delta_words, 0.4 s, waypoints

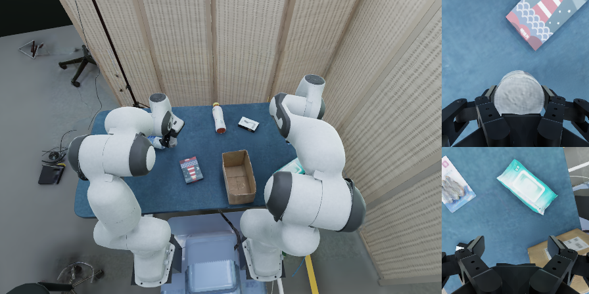R 331 894 636, -1 100 0, -27 0 -96, 85. L -251 1063 703, 1 100 -1, -41 0 -91, 58. Camera 1198, 1 85 53, 100 -1 0

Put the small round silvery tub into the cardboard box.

R right 0 L right 118 up 64 near 58 ccw 10 close 40
